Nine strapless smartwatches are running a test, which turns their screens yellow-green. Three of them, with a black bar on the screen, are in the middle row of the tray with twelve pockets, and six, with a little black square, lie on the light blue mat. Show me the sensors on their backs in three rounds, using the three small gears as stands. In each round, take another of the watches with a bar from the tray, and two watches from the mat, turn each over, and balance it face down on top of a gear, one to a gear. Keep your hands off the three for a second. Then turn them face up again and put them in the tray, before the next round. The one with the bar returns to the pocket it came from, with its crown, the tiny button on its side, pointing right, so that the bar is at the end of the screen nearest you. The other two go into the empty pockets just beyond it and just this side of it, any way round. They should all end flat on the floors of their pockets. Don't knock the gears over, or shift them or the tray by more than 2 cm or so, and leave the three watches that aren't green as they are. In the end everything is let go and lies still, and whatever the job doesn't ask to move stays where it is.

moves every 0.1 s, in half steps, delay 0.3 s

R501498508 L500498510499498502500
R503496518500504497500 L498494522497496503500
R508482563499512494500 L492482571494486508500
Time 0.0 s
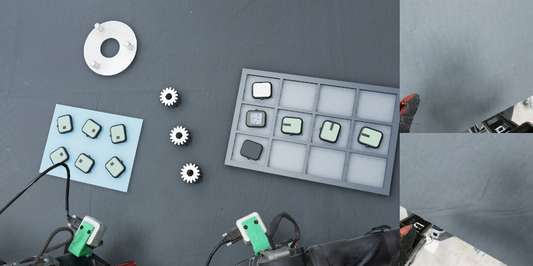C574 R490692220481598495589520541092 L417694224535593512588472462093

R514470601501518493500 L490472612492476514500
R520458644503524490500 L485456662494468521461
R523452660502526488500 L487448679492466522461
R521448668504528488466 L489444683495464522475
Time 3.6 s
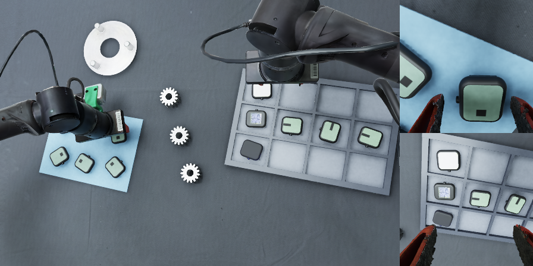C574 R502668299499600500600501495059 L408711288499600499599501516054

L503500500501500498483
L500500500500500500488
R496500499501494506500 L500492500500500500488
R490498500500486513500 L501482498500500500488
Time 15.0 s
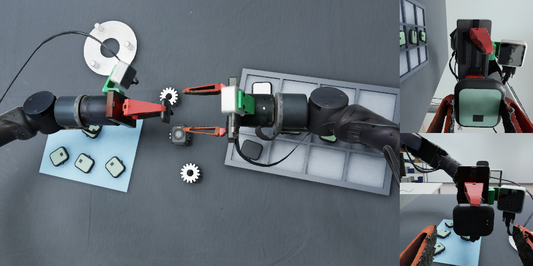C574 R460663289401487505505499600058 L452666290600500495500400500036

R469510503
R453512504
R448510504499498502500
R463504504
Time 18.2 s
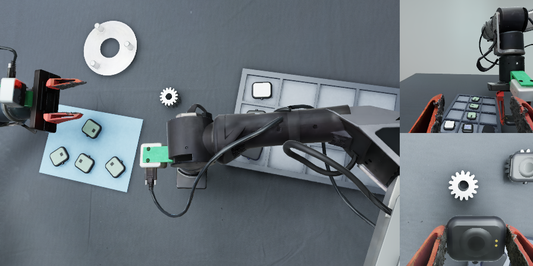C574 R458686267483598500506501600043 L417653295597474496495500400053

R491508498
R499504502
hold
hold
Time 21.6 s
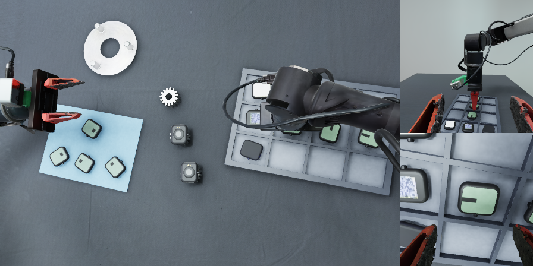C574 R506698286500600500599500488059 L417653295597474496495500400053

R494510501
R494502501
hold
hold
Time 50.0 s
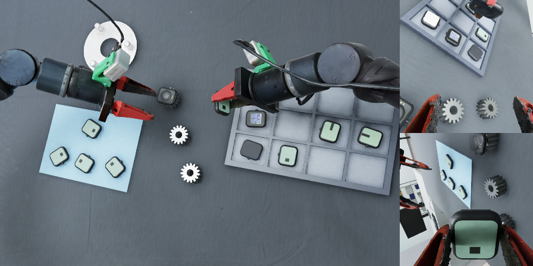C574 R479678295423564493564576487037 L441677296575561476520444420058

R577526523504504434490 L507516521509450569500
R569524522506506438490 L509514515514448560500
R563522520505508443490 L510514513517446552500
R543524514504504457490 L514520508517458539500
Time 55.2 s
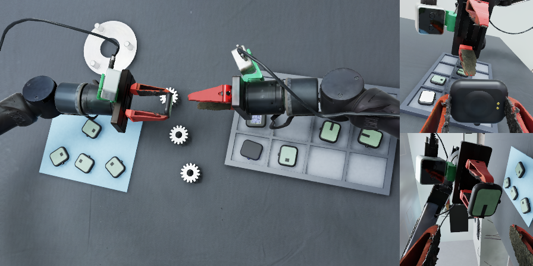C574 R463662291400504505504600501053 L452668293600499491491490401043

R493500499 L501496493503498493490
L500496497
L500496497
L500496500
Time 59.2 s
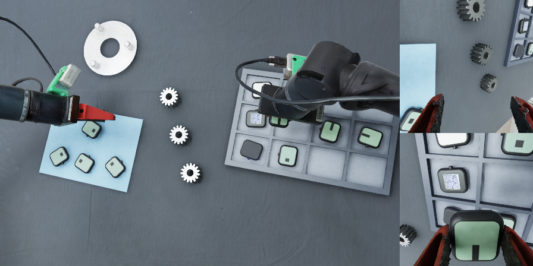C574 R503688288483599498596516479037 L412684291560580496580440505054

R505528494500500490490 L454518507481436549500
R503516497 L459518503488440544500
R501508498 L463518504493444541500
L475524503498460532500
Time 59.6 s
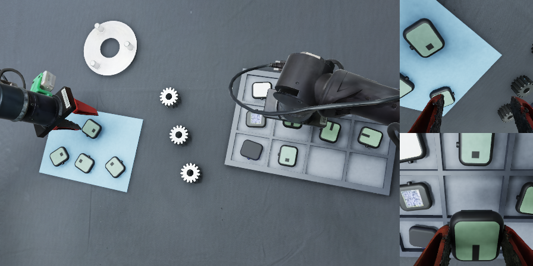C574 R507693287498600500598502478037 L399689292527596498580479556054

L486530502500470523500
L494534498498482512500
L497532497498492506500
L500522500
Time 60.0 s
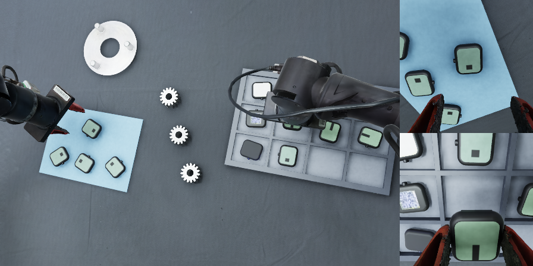C574 R506694287499600500598501478037 L392692293503600500560498580054

L503514500
L502508501
L499506502
L499506502
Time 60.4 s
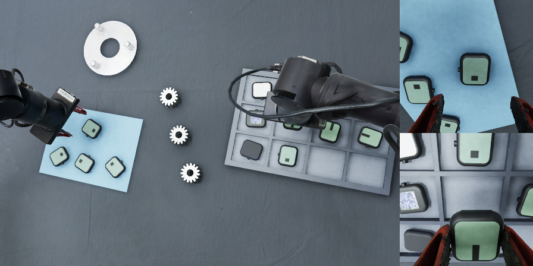C574 R507694287499600500598501478037 L392696292501600499557501582054

L500506503
L502506501
hold
hold
hold
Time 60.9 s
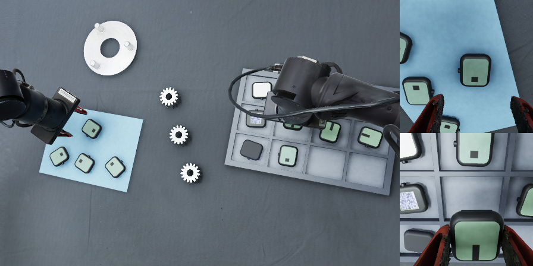C574 R507694287499600500598501478037 L392696293500600499557501582054

hold
R500516500
R498530499
R495554496
R493568499497498503490
R493564497 L500512500
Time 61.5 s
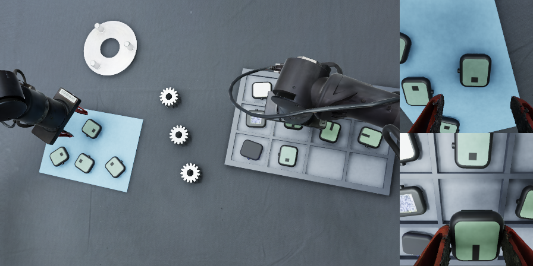C574 R507696287500600500597500477037 L392697292500600499557501582054

R495552496 L501526498
R496530499 L504550495500502500500
R497514500 L505568494
R496504502502500501514 L505564491
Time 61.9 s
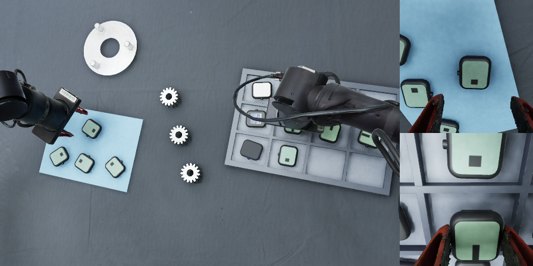C574 R507708287500600499598500478037 L392698293500600499557501582054

R497500503502500501509 L503552493
R496494502502498501505 L503530497
R499488502 L504516498
R497470500 L503506500501502498470
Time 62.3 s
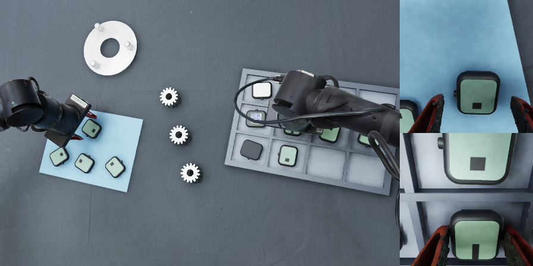C574 R507710287499600499598501478046 L392710292500600499557501582054

R497454500500498503500 L503502500501502498470
R486446504502484517514 L500500500500500500482
R482450503503472528514 L498500499500500500488
R472452503509464540507 L498492499500502500488
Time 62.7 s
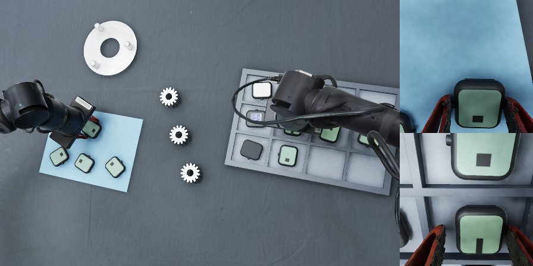C574 R505706287499600499598501479045 L392712292500600499557501582036

R465452502512456548500 L498482499500502500488
R465450502518454551500 L506464499498504496490
R463450504523456552500 L507448503499504492490
R463448504527458552500 L526442506500516477490
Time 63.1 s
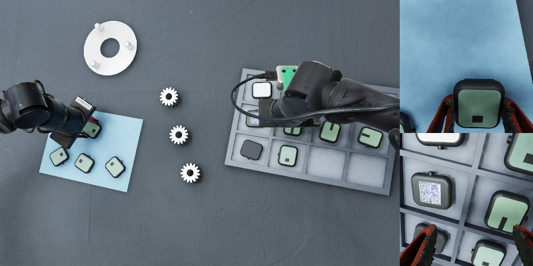C574 R498698287472596500596528508059 L393711292500600500558500581036

R463450504530462552500 L545444505497528462490
R465452505534466550500 L562444503497534449490
R466456504537468550500 L569442507501536442490
R466458504540472550500 L572440506504534437490
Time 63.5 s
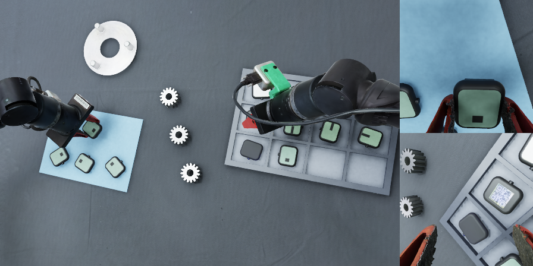C574 R488687287438578502569554548059 L400702290516599495568493573036

R465458505541476551500 L572442506507530437490
R465458505544482551500 L573444505512524438490
R462460506544486551500 L576448502514520434490
R461460504545488549500 L577450497520516434490
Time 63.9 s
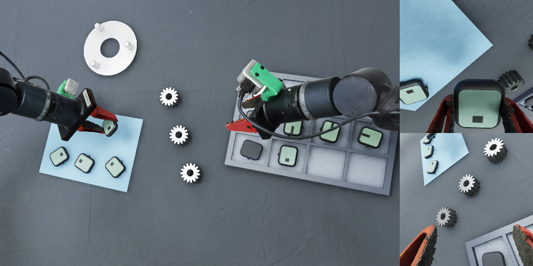C574 R479677288413549502532552579059 L416690290555582487575458551036

R453458504547490550500 L577454497523512436490
R454462499543494545500 L578454496527508437490
R457468499539498541500 L581454495528504436490
R459480500529500531500 L575460493527502444490
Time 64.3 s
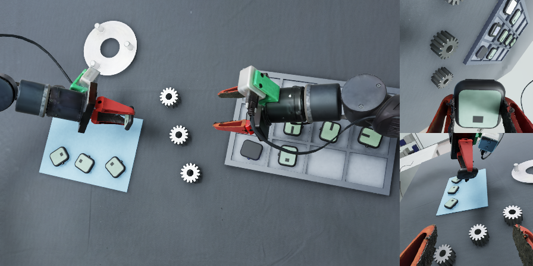C574 R472667289401514505508525597059 L432678291586550487551419530036

R458490502520502523500 L569466494524500450490
R463498501512502514500 L553472494519498464490
R470504499504500508500 L541482494511498473490
R483504502 L524490496507500485490
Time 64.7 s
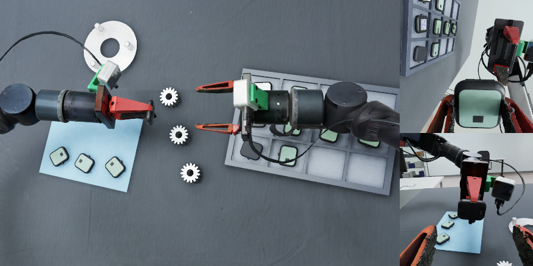C574 R464662289401490505505501600059 L446668291599513493513401506036

R492502501 L512496497501500493490
L507494498
L503496500
hold
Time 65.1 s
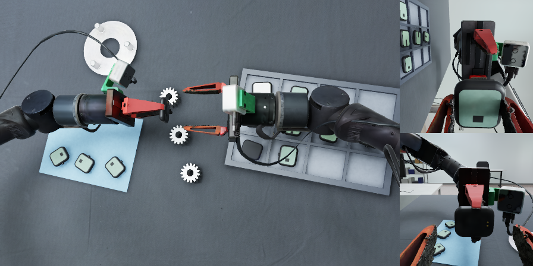C574 R460663289401487504505500600059 L452667291600501495501400500036

hold
hold
hold
hold
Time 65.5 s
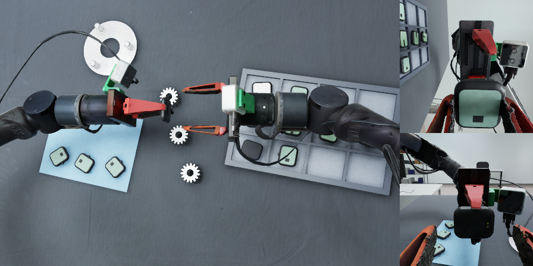C574 R460663289401486505505500600059 L452666290600501495501400500036

hold
R483506502
R469512503
R453514504499498502500
R446510503
R461506504
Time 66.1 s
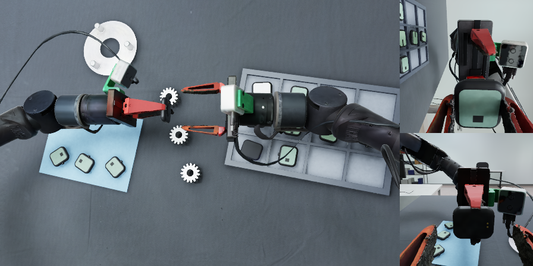C574 R458664289401486505505500600059 L452666290600500495500400500036

R476502501
R493502502498502499471
R500502503498502499471
R502500501500500500484
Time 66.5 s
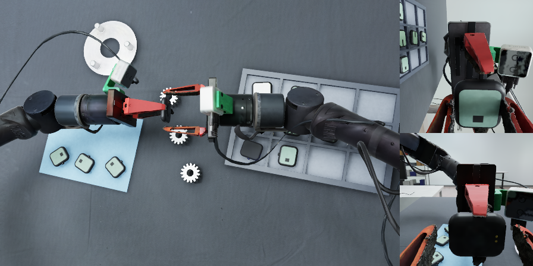C574 R450665290401485503503500600059 L452666290600500495500400500036

R502500501500500500487
R500500500500500500487 L500500497500500500518
R502500501500500500487 L498500499500500500518
R510500500 L489500501500500500513
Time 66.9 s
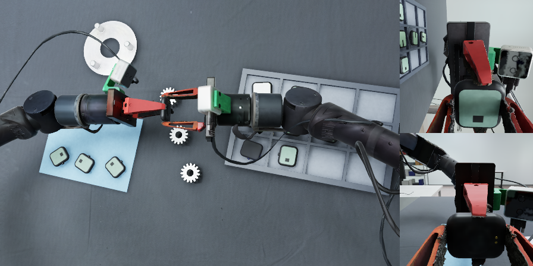C574 R450665290401485504504501600043 L452666291600500495500400501036

R520500501 L479500501
R530502498497498495490 L460504502503500505500
R538506500496496489490 L442508502506500512500
R525514497494486469490 L418516496518504532500
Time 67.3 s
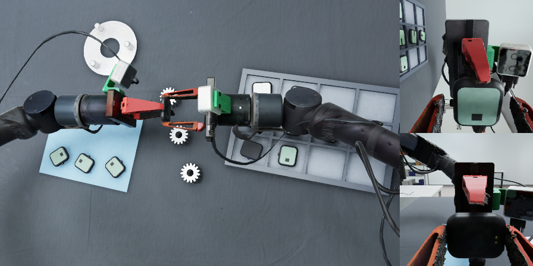C574 R450665290401485504504500600043 L451666290600500494500400501053

R508514496489476453490 L401522492529508547500
R494510501493470441490 L381522495540514555500
R488512498497468436490 L370526493542520562500
R481512495506470435490 L368524492544526563500
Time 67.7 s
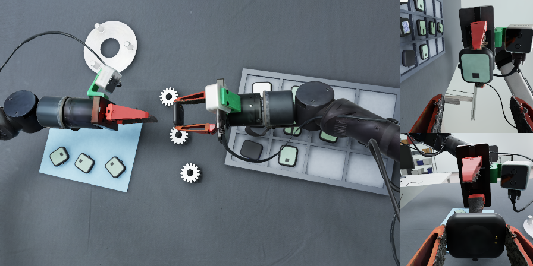C574 R455670288400506494495512599043 L439671287597520489519402490053

R480514497508472435490 L371520492545530562500
R480514497514480434490 L372520490544532561500
R474514494521486435490 L374522488542532562500
R476514488526494436490 L375522487538534561500
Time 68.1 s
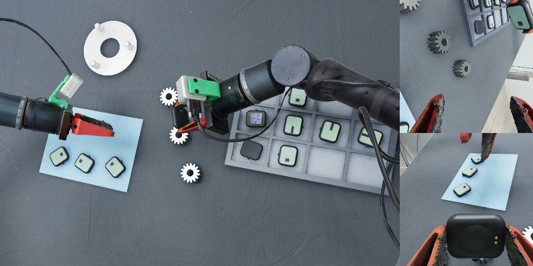C574 R455676287417550476484521597043 L414678283575564484553427456053

R478516490527500434490 L377522484535536562500
R478514490525504440490 L390522484528532558500
R475512490524508445490 L403522484520528552500
R476516491518508458490 L426532487514520540500
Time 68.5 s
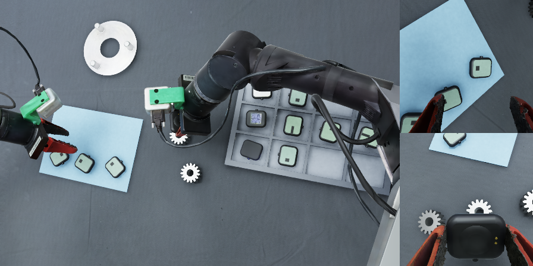C574 R453681286452586484493514599043 L389685280535593491560470426053

R476522491514506470490 L446542487510516529500
R484524495508504481490 L468548485502508517500
R487526494503500490490 L483544489499504507500
R493516499 L494530495
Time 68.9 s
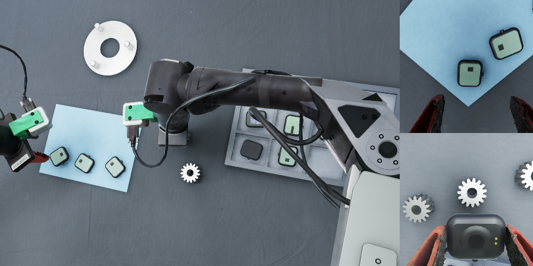C574 R450685286481598499505502600043 L373690278504600500552498414053

R500510503 L498518496
R502504504 L501508498
R502502504 L502504501
R502500504
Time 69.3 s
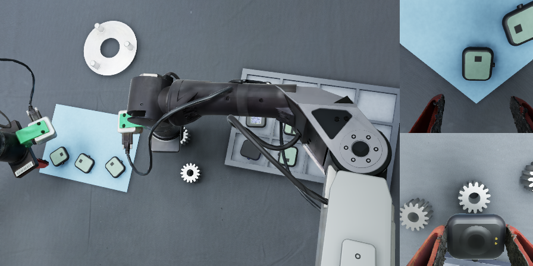C574 R449688284485599500504501600043 L370696276500600499550500413053

R502500504
hold
hold
hold
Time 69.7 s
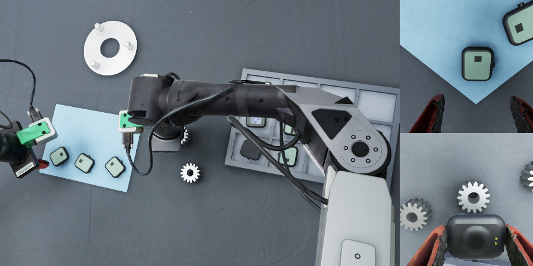C574 R449689285485599500504501600043 L370696276500600499550500413053

hold
R496514502 L504514501
R492526501 L507526501
R487552497 L510550498
R483568496 L510566498
R484564495 L508564493
R485552493 L506552492
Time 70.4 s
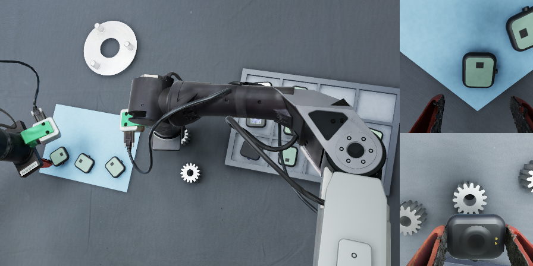C574 R448693286487599501505499600043 L371701278500600501550501413053

R491530495 L504530495
R494514498 L501516496
R496504499500498503516 L501506498500500500470
R497500500500498503516 L500502500500500500470
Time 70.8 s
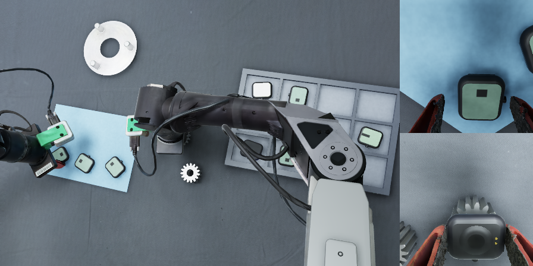C574 R446704285487599500505501600043 L372711277500600500550500413053

R497498500502500501512 L500500500500500500483
L500500500500500500488
R500488500 L500492500500500500488
R503476500 L500482500500500500488
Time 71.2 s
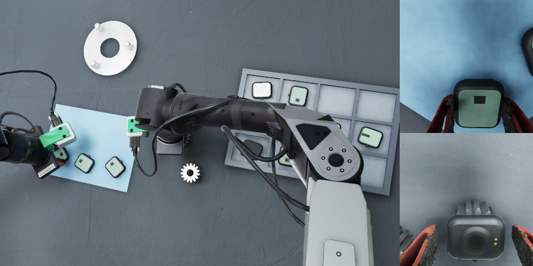C574 R446705285486599500505500600058 L372712277500600500550500413037

R507460501498496506500 L504464501500498497490
R513448503496494512500 L512448504499496494490
R525444507489488532500 L537444512496488479490
R531446509483482550500 L562446516490480464490
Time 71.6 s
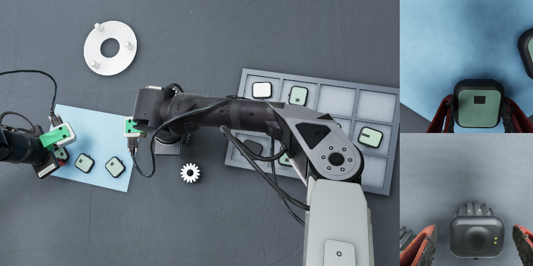C574 R445701284484599499503501600058 L373710276502600499550498413037

R549446516477488561500 L588444522485472452490
R552444518473494568500 L600440526480466445490
R555444524476504568500 L610440529477464443490
R554446523477512567500 L610442526473466445490
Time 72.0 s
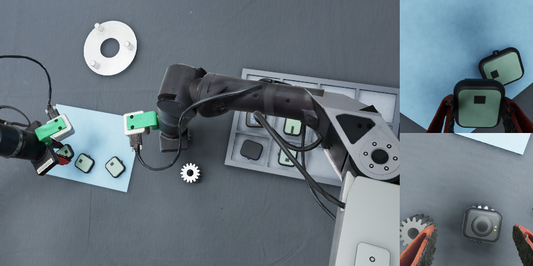C574 R446690283454587482484511598059 L385700277525597492558479421037

R550450517482520567500 L612444523468468444490
R549452516486526566500 L613446522467468445490
R550456512494530562500 L615448520464470446490
R546458513500534561500 L616450516463472444490
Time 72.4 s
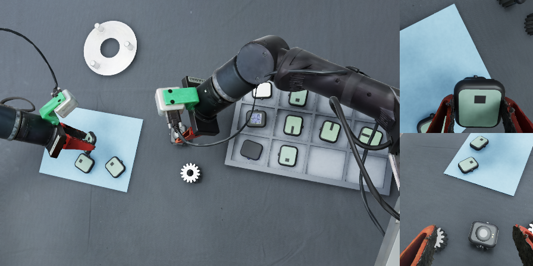C574 R453675286417549474478514597059 L408687282564576487558441445037

R540464504503530554500 L616452516463474444490
R533472501505528545500 L614454512463478444490
R516480500505520535500 L606460508464484448490
R503492500503514525500 L597464506469488452490
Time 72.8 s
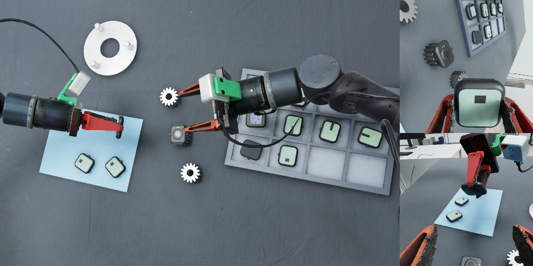C574 R460665289401508493493505600059 L430675287591540489537411474037

R490500500502508517500 L574474503476494466490
R484504497500504510500 L557482499482498475490
R485504496 L533488501490498484490
R491502498 L518492497493500492490
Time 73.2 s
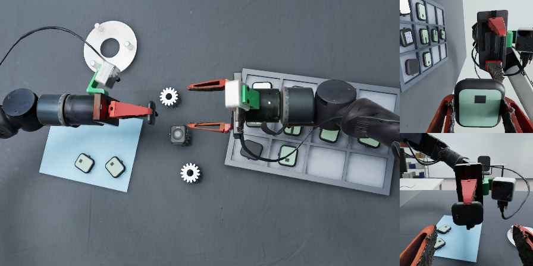C574 R462662290401488505505499600059 L448668290600508494507400496037

L507496498
hold
hold
L500496497
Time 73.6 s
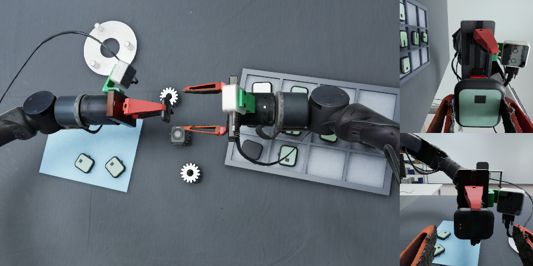C574 R460663289401486505505500600059 L452667290600501495501400500037

L500496497
hold
hold
R485508503
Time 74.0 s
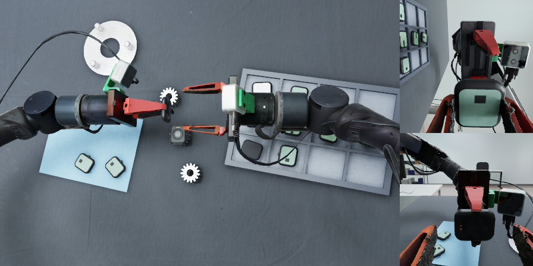C574 R460663289401486505505500600059 L452666291600501495501400500037

R468514505499498502500
R453516504
R446512500
R462506500
R477500500
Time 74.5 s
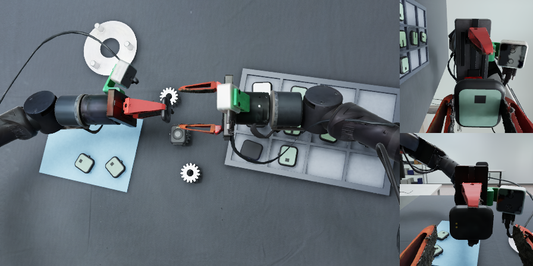C574 R456665290401486505505500600059 L452666291600500495500400501037

R492500501500500500471
R499500502500500500471
R499500502500500500483
R499500502500500500487
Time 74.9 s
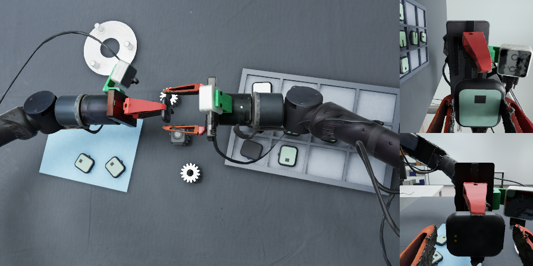C574 R450666290401485504504501600046 L452666290600500495500400501037

R499500502500500500487 L500498500500500500518
R502500501500500500487 L500500500500500500518
R510500500 L489500501500500500512
R520500498 L480500502
